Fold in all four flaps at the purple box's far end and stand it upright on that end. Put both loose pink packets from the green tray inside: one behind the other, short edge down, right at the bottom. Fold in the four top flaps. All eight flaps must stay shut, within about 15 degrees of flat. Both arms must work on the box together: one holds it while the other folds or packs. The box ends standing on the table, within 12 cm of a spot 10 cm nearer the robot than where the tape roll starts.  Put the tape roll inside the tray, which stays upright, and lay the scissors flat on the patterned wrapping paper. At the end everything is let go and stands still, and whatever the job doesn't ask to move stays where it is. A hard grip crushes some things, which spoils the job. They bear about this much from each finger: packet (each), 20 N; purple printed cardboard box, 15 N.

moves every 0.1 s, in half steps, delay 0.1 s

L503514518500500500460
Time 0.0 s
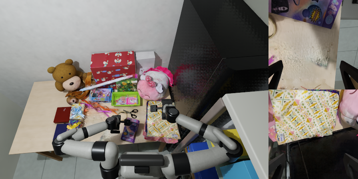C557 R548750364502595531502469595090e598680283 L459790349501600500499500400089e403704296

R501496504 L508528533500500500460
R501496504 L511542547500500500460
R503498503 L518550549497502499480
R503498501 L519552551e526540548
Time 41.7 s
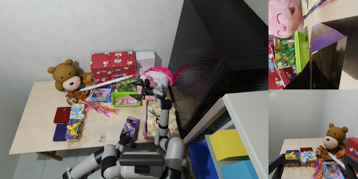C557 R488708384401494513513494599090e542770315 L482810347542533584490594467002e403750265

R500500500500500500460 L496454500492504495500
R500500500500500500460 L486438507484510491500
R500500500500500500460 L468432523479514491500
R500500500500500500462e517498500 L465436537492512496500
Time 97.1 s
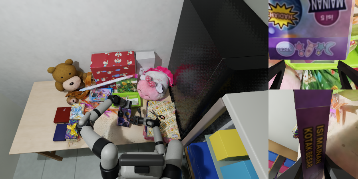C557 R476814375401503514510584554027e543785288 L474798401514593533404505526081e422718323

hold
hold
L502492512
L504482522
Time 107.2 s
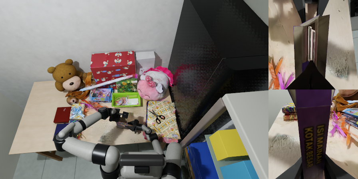C557 R473812362402505519519500598027e549787268 L464786363525597496482500402000e407697300

L567476484
L571494480
L574504485
L550524486
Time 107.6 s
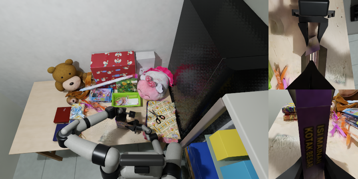C557 R473812362402505519519500598027e549787268 L477783362524597497482501402000e409697304

L524538489
L491540493
L470530505
L465518509
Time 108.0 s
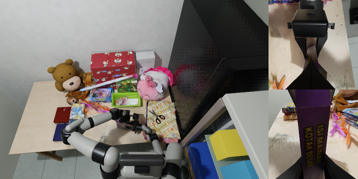C557 R473812362402505519519500598027e549787268 L481789360525597495481500402000e411701308

L460518506
L465516503
L470514500
L483508500
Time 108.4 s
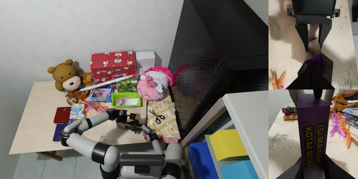C557 R473812362402505519519500598027e549787268 L476791362526597496481501402000e409701306

L492504496
L487462499
L477422500
L471430513
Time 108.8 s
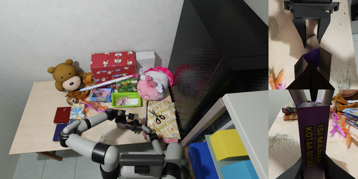C557 R473812362402505519519500598027e549787268 L472790361525597495481500402000e409700305

L477460524
L479492512
L483498506
L486496507
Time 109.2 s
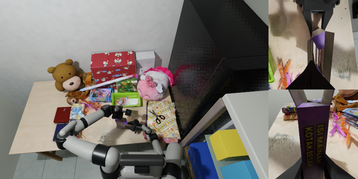C557 R473812362402505519519500598027e549787268 L468782366525597497481502402000e408695301

L488496507
L491496503
L490498502
L491496503
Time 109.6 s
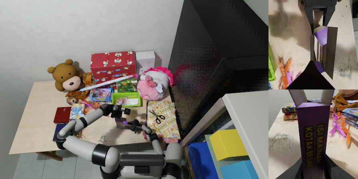C557 R473812362402505519519500598027e549787268 L467782367525597496481501402000e408695301

L489496504
L490496502
L493498498
L495498498
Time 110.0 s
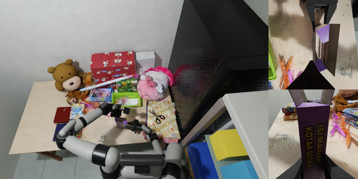C557 R473812362402505519519500598027e549787268 L465781368525597496481501402000e408695301

L497498497
L497498497
hold
hold
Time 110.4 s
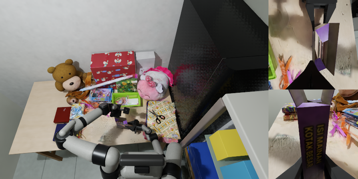C557 R473812362402505519519500598027e549787268 L465781368525597496481501402000e408696302

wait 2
L512512515
L524524530
L522538518
L516542498
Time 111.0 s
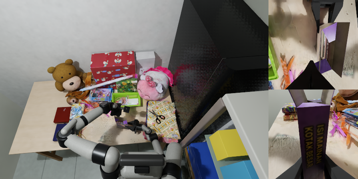C557 R473812362402505519519500598027e549787268 L466783371525597496482500402000e409697304

L501532478
L490524463
L492516460
L494516468
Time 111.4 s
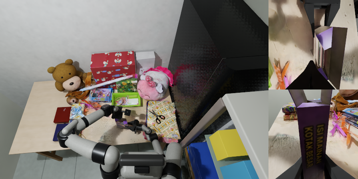C557 R473812362402505519519500598027e549787268 L467789367525597495481500402000e408700304

L495516481
L496516484
L500510494
L503504497
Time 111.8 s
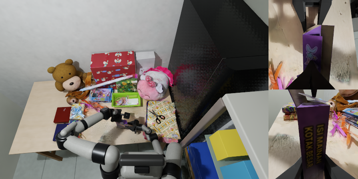C557 R473812362402505519519500598027e549787268 L465792363525597495482499402000e407699302

L503478501
L503456501
L499446492
L497448482
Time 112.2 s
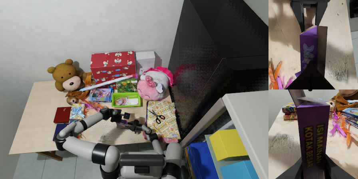C557 R473812362402505519519500598027e549787268 L465790362525597495481499402000e407698300

L494474462
L490496450
L494524466
L498538494
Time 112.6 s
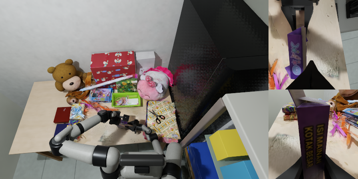C557 R473812362402505519519500598027e549787268 L464784354525597494481499402000e405693294

L503532526
L512522543
L516514548
L517514539
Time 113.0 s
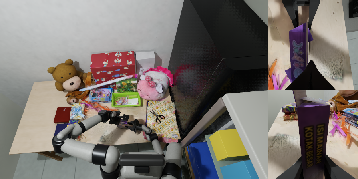C557 R473812362402505519519500598027e549787268 L464789359525597496483500401000e406696297

L512518521
L507518514
L505512507
L503504503
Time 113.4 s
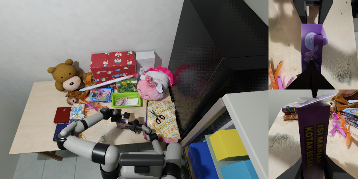C557 R473812362402505519519500598027e549787268 L465792363525597496483500402000e407699302

L504472500
L503444501
L475428507
L441428513
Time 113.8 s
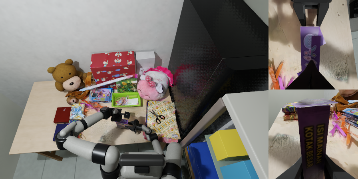C557 R473812362402505519519500598027e549787268 L465787363525597494481499402000e407697300

L452460507
L480486503
L506498498
L509498497
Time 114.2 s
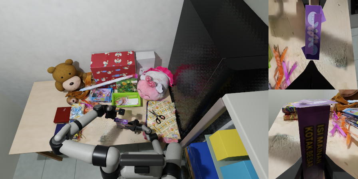C557 R473812362402505519519500598027e549787268 L456779365524597497483501401000e405693295

L509498497
L509498497
L506498498
L504498500
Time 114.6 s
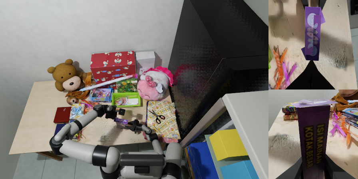C557 R473812362402505519519500598027e549787268 L457779365525597496483500402000e405693295

hold
hold
hold
hold
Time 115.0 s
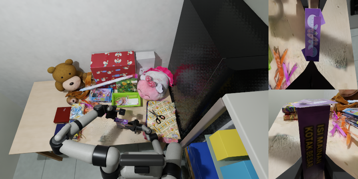C557 R473812362402505519519500598027e549787268 L458779365525597496482501402000e405692295

R500500500500500500524 L490492497
R502500499500500500524 L483484496
R526498495500500500514 L474474495
R544498492 L466472495
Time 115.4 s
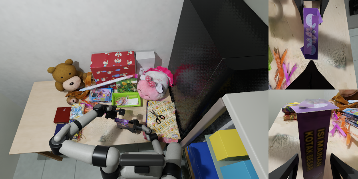C557 R473812362402505519519500598049e549787268 L458778364525597495481500402000e405692294

R550502490 L469474497
R528504490 L482484498
R520498490 L485486499
R525496493 L486486497
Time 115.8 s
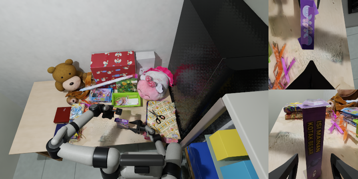C557 R480811360402505519519500598050e553787266 L452774363525597495481500402000e405689290

R528500496 L483484500
R521502494 L485486501
R517500494 L489490500
R516498496 L489492500
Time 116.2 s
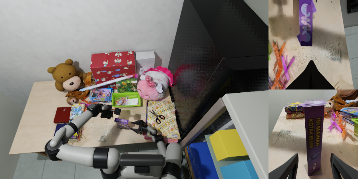C557 R484811359402505519519500598050e555787264 L450772362525597495481500402000e404688288

R514498497 L489492500
R514498497 L490492502
R514498497 L490492502
R514500497 L492492501
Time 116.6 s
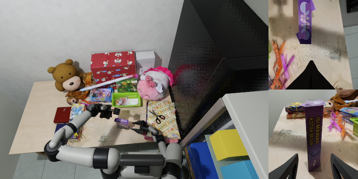C557 R487811359402505519519500598050e556787264 L449771362525597495481500402000e404687287

R507498497 L492494501
R504498499 L494496502
L496498501
L496498501
L496498501
hold
